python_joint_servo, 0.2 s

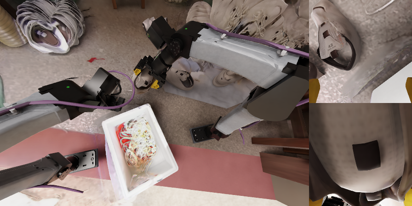R joints 37 107 92 -55 -26 75, 294 -36 264, -2 54 -84, -56 -71 -44, 80. L joints -47 88 59 -43 -16 -14, 255 144 199, 39 -2 -92, -47 -86 -18, 92. Camera 52 11 669, 29 -15 -95, -20 -98 10
right.servo_j([0.647, 1.860, 1.598, -0.959, -0.460, 1.311])
right.gripper.move(0.080)
left.servo_j([-0.820, 1.539, 1.030, -0.755, -0.277, -0.244])
left.gripper.move(0.092)

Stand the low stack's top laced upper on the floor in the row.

right.gripper.move(0.073)
left.servo_j([-1.109, 1.395, 0.916, -0.473, -0.562, -0.223])
left.gripper.move(0.093)
